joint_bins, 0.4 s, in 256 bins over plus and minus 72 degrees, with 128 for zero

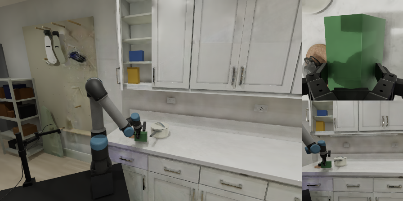R joints -179 -90 148 -164 -61 30, 362 260 89, 24 49 -84, -35 -76 -55, 70. Camera 34 -975 724, 34 91 -22, 94 -34 0

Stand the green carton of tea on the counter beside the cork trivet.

128 130 128 125 128 128 104
